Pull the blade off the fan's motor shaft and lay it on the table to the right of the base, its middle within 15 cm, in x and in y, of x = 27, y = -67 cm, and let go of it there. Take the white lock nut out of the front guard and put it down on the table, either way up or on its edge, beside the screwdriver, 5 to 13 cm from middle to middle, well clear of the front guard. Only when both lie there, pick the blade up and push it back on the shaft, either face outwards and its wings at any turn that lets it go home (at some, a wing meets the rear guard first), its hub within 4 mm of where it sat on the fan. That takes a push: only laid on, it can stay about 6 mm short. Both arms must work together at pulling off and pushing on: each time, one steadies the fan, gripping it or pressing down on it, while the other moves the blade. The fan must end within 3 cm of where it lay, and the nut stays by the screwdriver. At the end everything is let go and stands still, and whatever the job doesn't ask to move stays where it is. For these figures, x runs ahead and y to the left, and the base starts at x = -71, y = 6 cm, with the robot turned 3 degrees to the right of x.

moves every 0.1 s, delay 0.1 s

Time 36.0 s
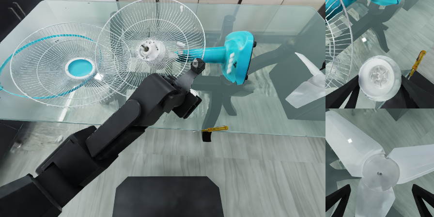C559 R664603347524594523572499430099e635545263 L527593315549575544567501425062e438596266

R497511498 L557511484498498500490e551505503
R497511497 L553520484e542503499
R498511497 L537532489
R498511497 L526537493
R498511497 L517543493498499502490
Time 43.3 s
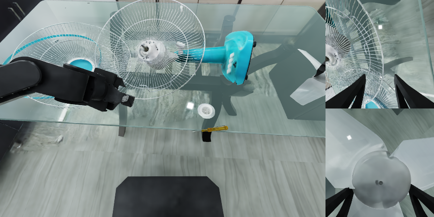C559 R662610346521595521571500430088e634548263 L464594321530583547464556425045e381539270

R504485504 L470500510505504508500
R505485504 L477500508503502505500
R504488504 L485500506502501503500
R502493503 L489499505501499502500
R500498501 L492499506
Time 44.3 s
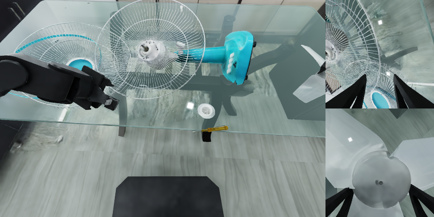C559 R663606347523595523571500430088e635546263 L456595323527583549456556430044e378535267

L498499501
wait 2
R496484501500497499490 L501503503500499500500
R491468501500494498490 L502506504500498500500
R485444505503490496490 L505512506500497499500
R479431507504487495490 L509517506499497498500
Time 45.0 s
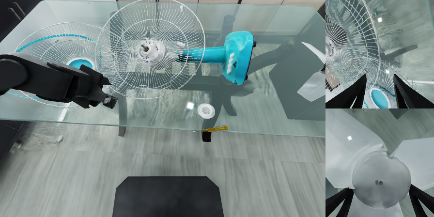C559 R661595346524594523575497434088e637542261 L454595326524582552458557430044e378535267

R474426508504485494490 L511520504497497498500
R472427508503485494490 L509521503497497498500
R464434507503485495490 L509519503498499498492
R457438508504484495490 L508518502498500499492
R444450508503483494490e500478507 L509518501498501499492
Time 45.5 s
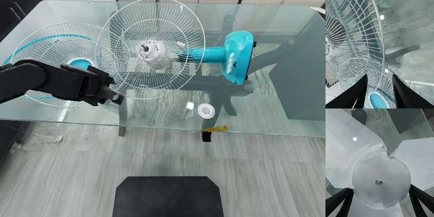C559 R647561349525591533588492454088e641530259 L456601330523582553462557428036e381539270

R435459508503483494490e498475512 L509517502
R427475507502482493490 L508516500497500499486
R424487507502483494490 L508514499498500499488
R419498507501483495490e486480531 L508510497498501499473
R413500509500482495490 L507509494498501499480
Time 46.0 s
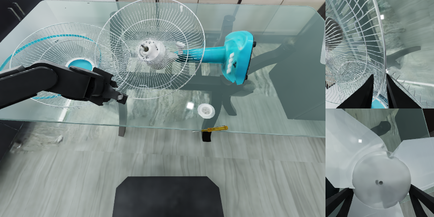C559 R616548352526587543596484475088e638520267 L457605332523582552461557428007e383541272

R415500508501483494490 L508505495498501498493
R416502508501484495490 L508505495498501498494
R417501506501484495490 L508505496498500498494
R418499507501484495490 L508505496
R419500507501484495490 L507505496
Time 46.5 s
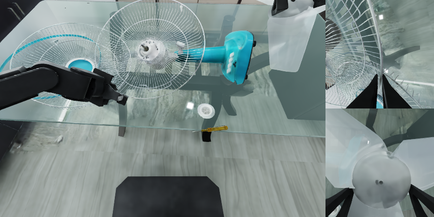C559 R577548355522583551597475499088e623511286 L457606332523582553461557428007e383541272

R420500506501485495490 L505504496
R420500505501485495490e445481541 L503504496
R420499506501485494490 L502504496
R421499507501486494490 L503504496
R423501509502487495490 L502504496
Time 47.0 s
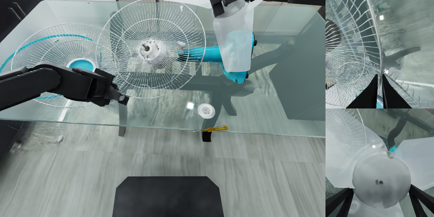C559 R538548357515580557591466523088e598504304 L458606332523582553462557428007e383542273

R425501509501488495490 L502504496
R424500509501488495490e432484519 L502504496
R423498509502489496490e430481514 L502504496
R425495510503489494490 L502504496
R425499509502489495490 L502504496
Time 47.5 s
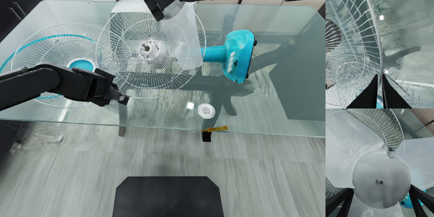C559 R501548360509578562580457542088e568499314 L458606332523582553462557428007e383542273

R425502509502489496490 L502504496
R441517508501492497490 L502504496
R457532507499495498490e455512499 L502504496
R481548504497499498490e473520501 L502504496
R497551504 L502504496
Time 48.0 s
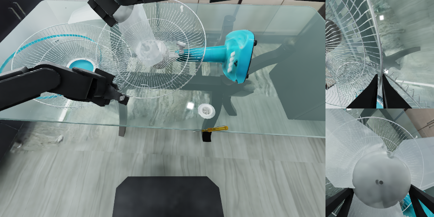C559 R475555363503575566570451552088e545502315 L458606332523582553462558428007e383542273

R500549501 L502504496
R501547499 L502504496
R502536500 L502504496
R504528501 L501504496
R504519503 L502504496
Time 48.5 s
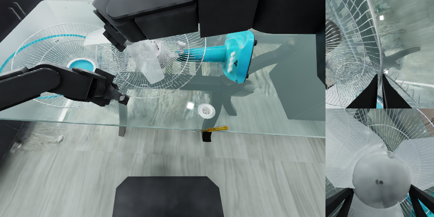C559 R477571364504576565570451552088e543511316 L458606332524582553462558428007e383542273

R504516502 L501504496
R506514503 L502504496
R505514502 L502504496
R504513502 L501504496
R503512501 L502504496
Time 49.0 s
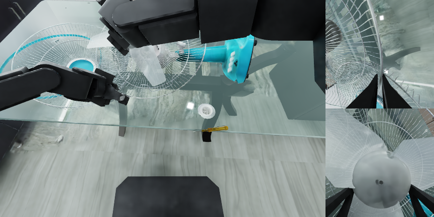C559 R478574365504575566570451552088e544514316 L458606332524582553462558428007e383542273

R503511501 L502504496
R503510501 L502504496
R502509500 L502504496
R502509500 L502504496
R501509500 L502504496
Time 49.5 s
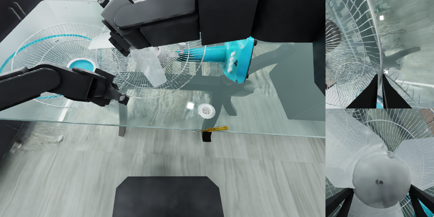C559 R479576365504576565570451552088e545515316 L458606332524582553462558428007e383542273

R501506500 L501504496
R500502500 L502504496
L501504496
L502504496
L501504496
R502503501 L501504496
R504506502 L501504496
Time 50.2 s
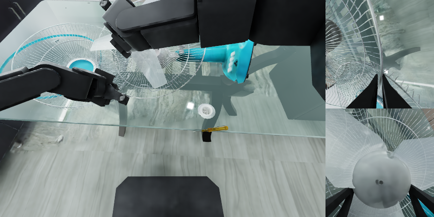C559 R479578366504576565571452552088e545517316 L458606332524582553462558428007e383542273

R507509503 L501504496
R510509504 L502504496
R509507503 L501504496
R507505502 L501504496
R503503501 L501504496
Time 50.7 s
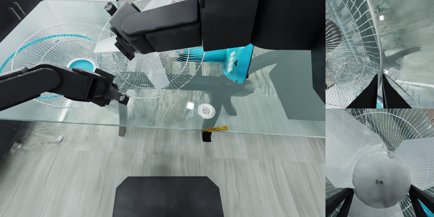C559 R482581367504576565571452552088e546519316 L458606332524582553462558428007e383542273

R502501500 L501504496
R502501500e504504500 L501504496
Re504504500 L502504496
R502503499 L502504496
L501504496
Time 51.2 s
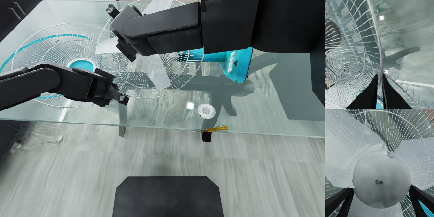C559 R482582367504576565570451552088e547520316 L458606332524582553462558428007e383542273

R500497501 L502504496
R500497501 L502504496
R500498501 L501504496
L501504496
L501504496
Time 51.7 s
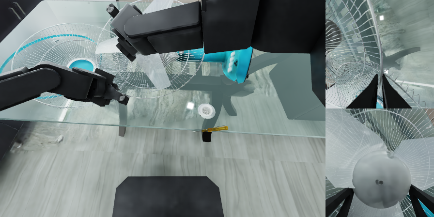C559 R482582367504576565570452552088e547520316 L458606332524582553462558428007e383542273

R501498501 L501504496
R502498501 L501504496
R503498502 L501504496
L501504496
R501500500 L501504496
R501501500 L501504496
R502502501 L501504496
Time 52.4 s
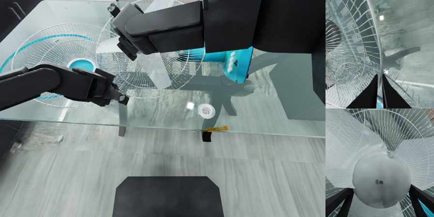C559 R483582367504576564570452552088e548520316 L458606332524582553462558428007e383542273

R503503501 L501504496
R502503501 L501504496
R502504501 L501504496
R502504501e503507500 L501504496
R502504501e503507500 L502504496
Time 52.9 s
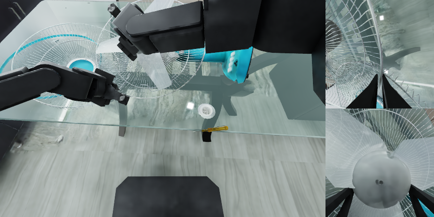C559 R483582368504576565570451553088e548520316 L458606332524582553462558428007e383542273

R502504501 L501504496
L501504496
L501504496
L501504496
L501504496
L501504496
R500502501 L501504496
R500503501 L501504496
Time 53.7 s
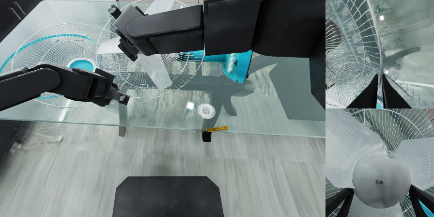C559 R483583368504576565570452552088e549522316 L458606332524582553462558428007e383542273

R502507502 L501504496
R502510504 L501504496
R505514503 L501504496
R508516502499501499490 L500504496
R513520498496502497490 L500504496
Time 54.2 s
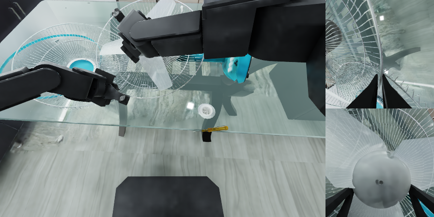C559 R484587370504576565571452552088e549524316 L459606332524582553462558428007e383542273

R519525496494504495490 L501504496
R523531493492505494490 L500504496
R528538492490506493490e508520498 L498504497
R528538491490505493490e509520498 L496504498
R530542490490506494490 L496503498
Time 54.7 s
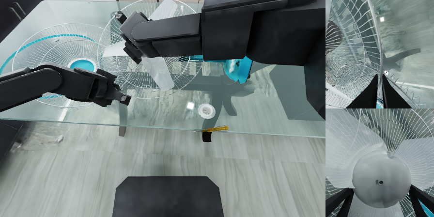C559 R486588370508578562571452552088e549526316 L460606332525581552462558428007e384543273

R532545489490506493490 L495503498
R535549489489507493490 L497503498
R536550489489507493490 L497503498
R537552488489507492490 L497503498
R537552488489507492490 L497503498
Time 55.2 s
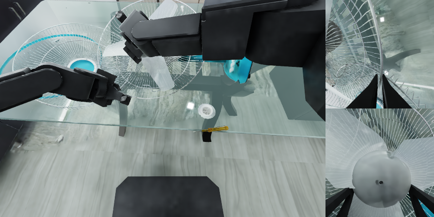C559 R486588370508579561571452552088e549526316 L460606332525581552462558428007e384543273

R537551489489507493490 L497503498
R537551488489507493490 L497503498
R537551488489507492490 L497503498
R537551488490507492490 L497503498
R537551489490507492490 L497503498
R536552488490507492490 L497503498
R536551489490507492490 L497503498
R531544490492505494490 L497503498
R527538491494504495490 L497503498
R518526494498501498490 L497503498
R510514496502498500490 L497503498
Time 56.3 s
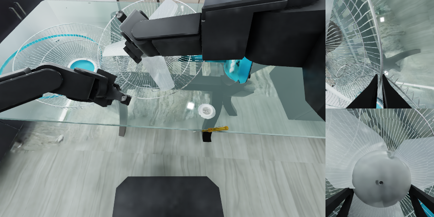C559 R487588370507578562571453552088e550527316 L460606332525581552463558428007e384543273

R505507497503498500490 L497503498
R500500499504497500490 L497503498
R500500498502498500514 L497503498500500501517
R501501498501499500514 L497503498500500501517
R501501498500499499512 L497502499500500501514
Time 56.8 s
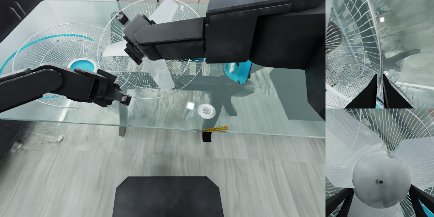C559 R487588371505576565572452551097e551528316 L460607331525582551463557427021e384543273

R500502498 L498496502
R498501497 L498496503
R498501496 L498496503
R498501497 L499496502
R498497497 L498494499501500501515
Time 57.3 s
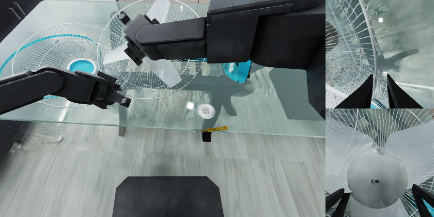C559 R488589371505576565571452551099e552527316 L460608331525582551463557427022e383543272

R496493495 L497491496500500500515
R492482490 L496479491501501499509
R489470488e499485501 L496468486
R496458489502496504500e516480502 L488463480502501499509
R505457487500494508500 L483461479503501498509
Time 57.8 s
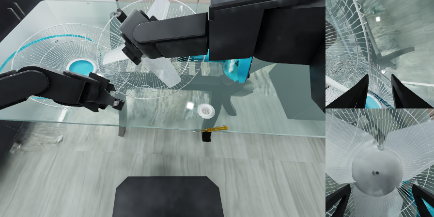C559 R486581366504576565570452552099e556524316 L454601324523584549462554425040e378537265

R525457491499494510500 L476462475503501499516
R534457495500493511500 L473464472502501499512
R527466495500494509500 L481470479503501498510
R518473495500496507500 L488476486503501498505
R503483495500497504500 L499485495502501499500
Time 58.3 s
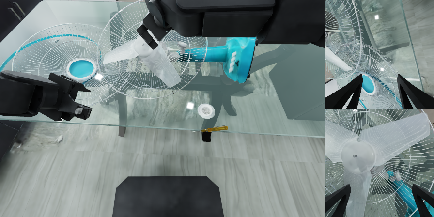C559 R500568364490577563572462558099e576518315 L441590312522584549462554425057e370525251

R497489497501498502500 L505490501503501499500
R496493499 L507492504503501498500
R497494500 L506493504
R497494500 L505493504
R497494500 L505493504
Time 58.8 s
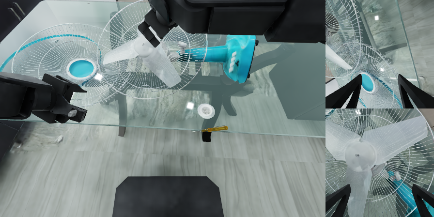C559 R500566363487577563571463560099e578518314 L440589310523584549462554425059e369523248

R497494500 L505495503
R498496500 L503497503
R498498500 L502497502
L501498502
hold
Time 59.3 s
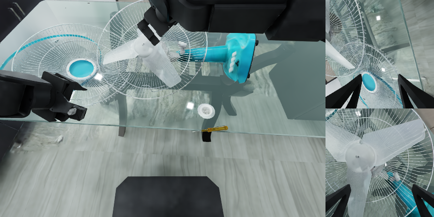C559 R500564363487576563571463559099e578517314 L441587311524583551462556426059e369523248

hold
hold
hold
hold
hold
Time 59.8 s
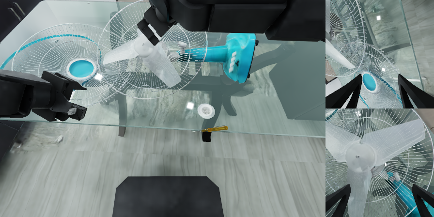C559 R500564363487576563572463559099e578517314 L441587311524583551462556426059e369523248

hold
hold
hold
hold
hold
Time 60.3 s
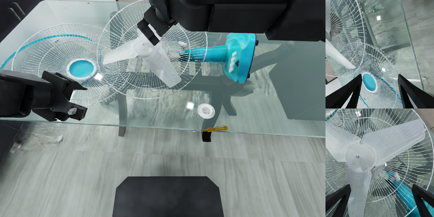C559 R500564363487576563571463559099e578517314 L441587311524583551462556426059e369523248

hold
hold
